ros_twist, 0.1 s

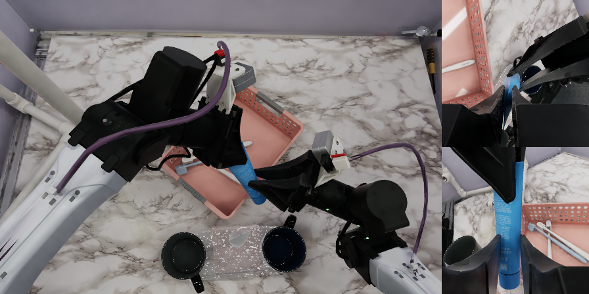R 289 -65 211, 37 93 7, 90 -34 -29, 22. L 320 -29 251, 17 -76 -62, -59 -58 55, 8. Camera 148 0 756, 34 1 -94, 2 -100 0

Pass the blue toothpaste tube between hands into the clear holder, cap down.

right_twist: {linear: {x: 0.001, y: -0.003, z: -0.004}, angular: {x: 0.00, y: 0.00, z: 0.00}}
right_gripper: {position: 0.000}
left_twist: {linear: {x: 0.000, y: 0.000, z: 0.000}, angular: {x: 0.00, y: 0.00, z: 0.00}}
left_gripper: {position: 0.000}
